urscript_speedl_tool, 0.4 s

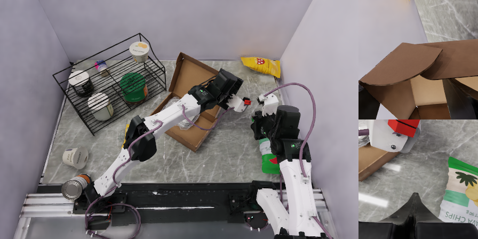R 295 745 424, -22 57 79, 96 -1 28, 0. L 197 738 623, 50 52 69, -33 85 -40, 85. Camera 963, 2 86 51, 100 -2 0

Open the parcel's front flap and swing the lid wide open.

speedl(in_tool([0.000, 0.000, 0.000, 0.00, 0.00, 0.00]), a=5) # right
rq_move(255) # right
speedl(in_tool([-0.086, 0.181, -0.132, -0.59, 0.32, -0.02]), a=5) # left
rq_move(0) # left
